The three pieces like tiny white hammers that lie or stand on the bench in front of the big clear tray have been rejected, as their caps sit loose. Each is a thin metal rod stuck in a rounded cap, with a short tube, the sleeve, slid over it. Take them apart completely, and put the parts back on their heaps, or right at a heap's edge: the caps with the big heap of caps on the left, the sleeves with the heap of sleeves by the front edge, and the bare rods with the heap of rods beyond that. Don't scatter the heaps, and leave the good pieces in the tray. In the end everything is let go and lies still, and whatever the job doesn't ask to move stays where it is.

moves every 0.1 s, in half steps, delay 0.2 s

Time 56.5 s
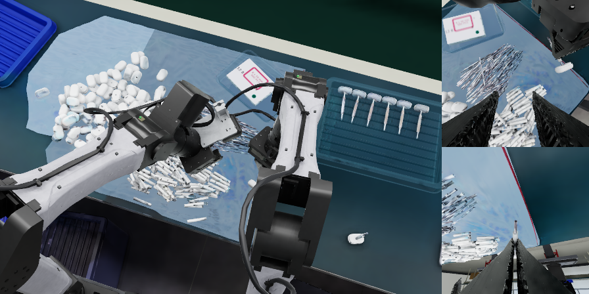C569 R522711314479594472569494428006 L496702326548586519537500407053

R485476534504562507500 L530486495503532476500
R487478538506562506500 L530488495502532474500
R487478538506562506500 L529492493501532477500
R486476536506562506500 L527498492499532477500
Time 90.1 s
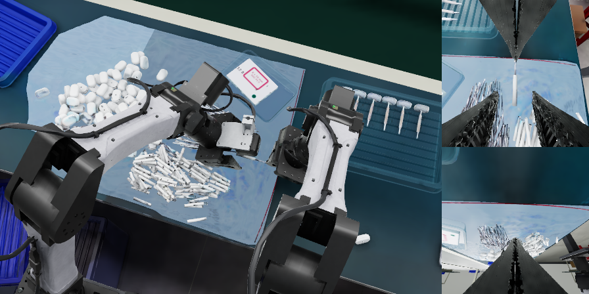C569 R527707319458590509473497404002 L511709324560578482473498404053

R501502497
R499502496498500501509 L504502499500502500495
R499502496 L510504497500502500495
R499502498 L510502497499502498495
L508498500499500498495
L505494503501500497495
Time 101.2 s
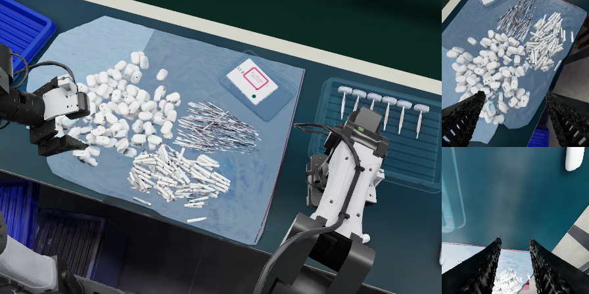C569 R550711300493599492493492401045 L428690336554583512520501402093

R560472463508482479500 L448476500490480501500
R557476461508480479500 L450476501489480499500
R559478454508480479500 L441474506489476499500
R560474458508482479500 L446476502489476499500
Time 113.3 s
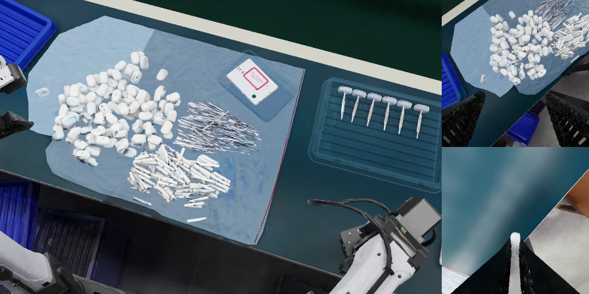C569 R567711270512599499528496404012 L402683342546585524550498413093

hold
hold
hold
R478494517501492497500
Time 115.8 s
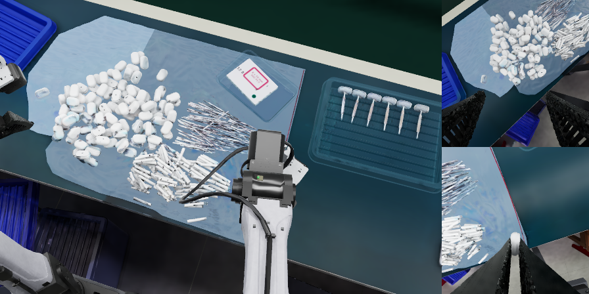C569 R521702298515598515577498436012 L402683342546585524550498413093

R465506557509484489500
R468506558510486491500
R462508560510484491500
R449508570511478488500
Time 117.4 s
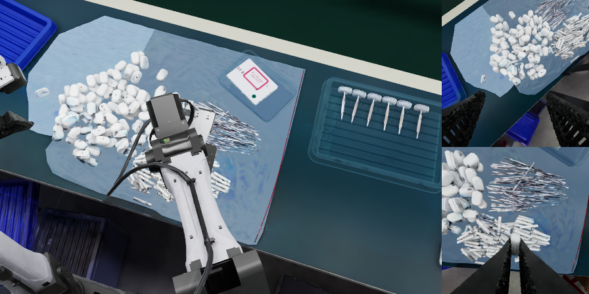C569 R484701322509594532597499475012 L402683342546585524550498413093

R452514561512476490500
R451514559512476492500
R449516564512476492500
R435518573512472492500
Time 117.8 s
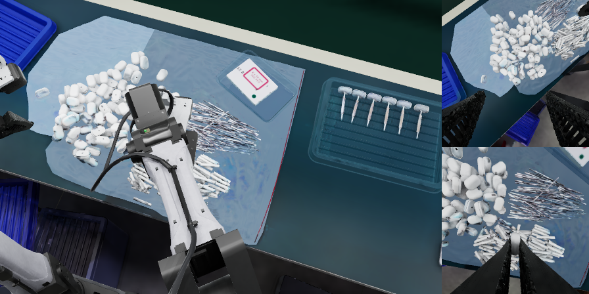C569 R476701328506593535599499486012 L402683342546585524550498413093

R447520560510476493500
R448526556508478493500
R445532559507480496500
R431538569507478496500
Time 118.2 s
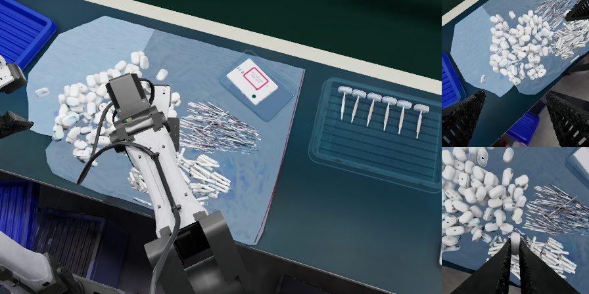C569 R467701335503592538600499496012 L402683342546585524550498413093

R446538550505482494500
R445542546503482495500
R442542549503482495500
R451540544501486496500
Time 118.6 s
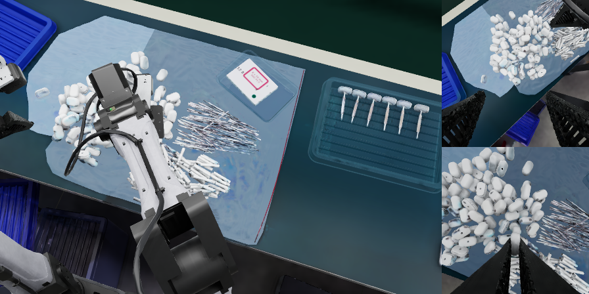C569 R457703342500591541600498504012 L402683342546585524550498413093

R471554522498488494500
R494564502494492494500
R503562503496494493500
R503566503496494495500
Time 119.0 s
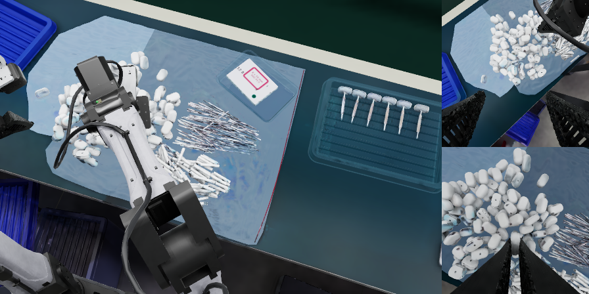C569 R451704348498590543600499508012 L402683342546585524550498413093

R503566503496494495500
R503562503496494495500
R500554508498494494514
R500552508499494496513
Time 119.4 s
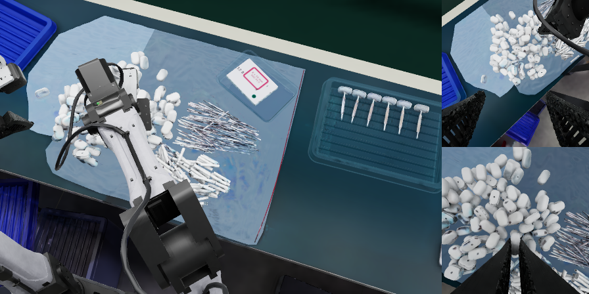C569 R451706347498591542600498508012 L402683342546585524550498413093

R500552508499494496509
R500552508499494496500
R500546506497496497500
R500528506
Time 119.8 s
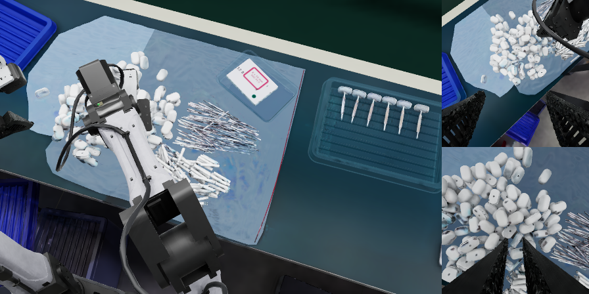C569 R451708347498591542600498509024 L402683342546585524550498413093

R498490507
R497462505
R501440497503500501540
R506416492504500501540
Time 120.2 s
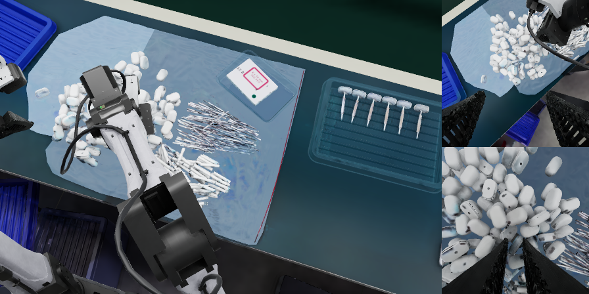C569 R451713347499591540599496511024 L402683342546585524550498413093

R523396468507500502540
R540378446509500501530
R555362427511502503522
R561364420514502504507
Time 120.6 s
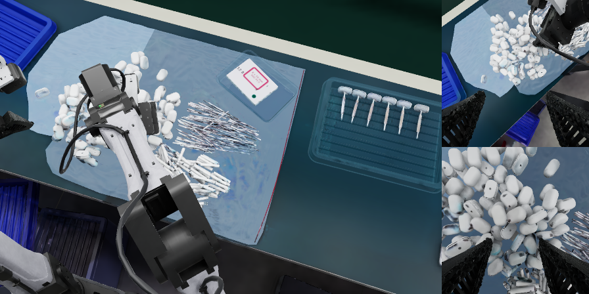C569 R453708344499591541599496512086 L402683342546585524550498413093

R561390427511502503500
R560414435508504500500
R544442461504504499500
R532462473
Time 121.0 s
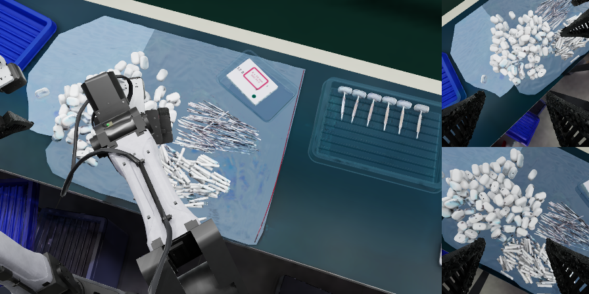C569 R458693335496588546599498513092 L402683342546585524549498413093

R524472482
R522476483
R522474485
R522474485
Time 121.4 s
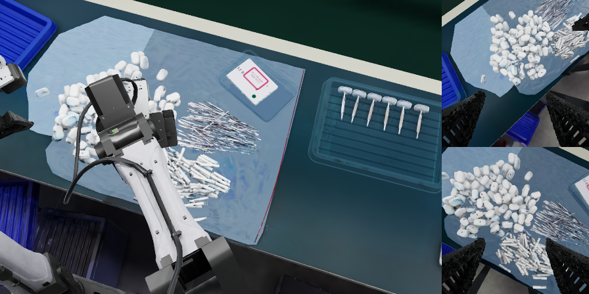C569 R460690332496588547599498513092 L402683342546585524549498413093

R519474488
R514478491
R509488495
R506498498
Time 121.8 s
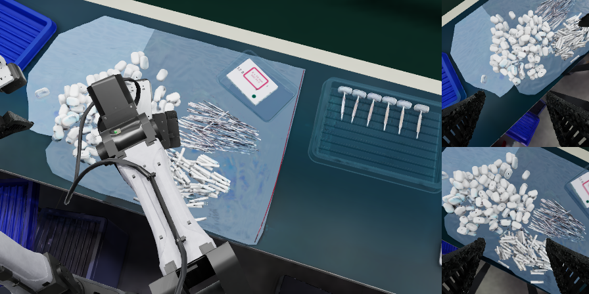C569 R462687331496588547599498512092 L402683342546585524549498413093

R504502501
R503502503
R501502504
R501502504
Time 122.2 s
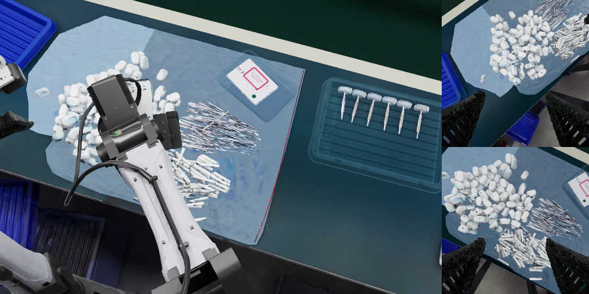C569 R463687330497588547599497512092 L402683342546585524549498413093

hold
hold
hold
hold
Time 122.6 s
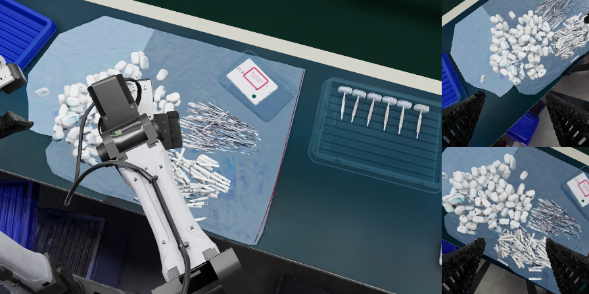C569 R463687330498588547599497511092 L402683342546585524549498413093

hold
hold
hold
hold
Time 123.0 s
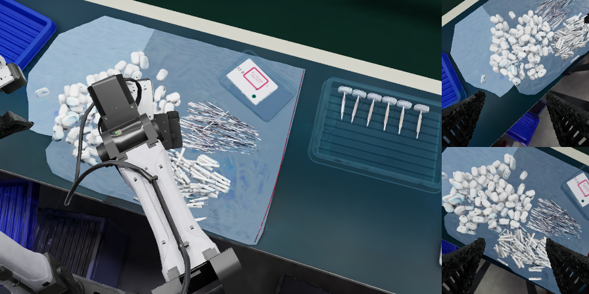C569 R463687330498588547599497511092 L402683342546585524549498413093

hold
hold
hold
hold
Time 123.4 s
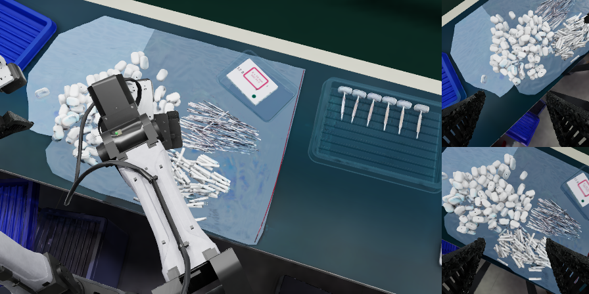C569 R463687330498588547599497511092 L402683342546585524549498413093

hold
hold
hold
hold
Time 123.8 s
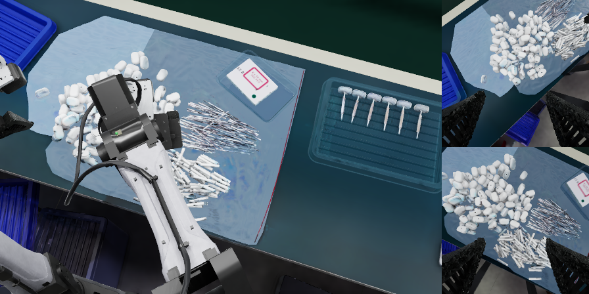C569 R463687330498588547599497511092 L402683342546585524549498413093

done
